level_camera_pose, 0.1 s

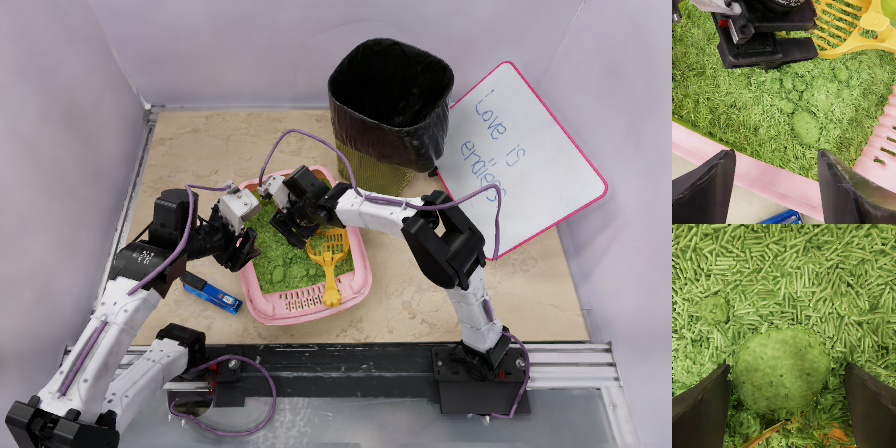R -95 906 477, -52 81 27, 48 1 88, 62. L -176 754 372, 61 60 52, 65 0 -76, 51. Camera 946, 0 88 48, 100 0 0
R476727369448581527548501588062 L456689343561560552565500424051

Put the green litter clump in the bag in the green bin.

R475727370448580530550500587062 L456689343561560552565500424050
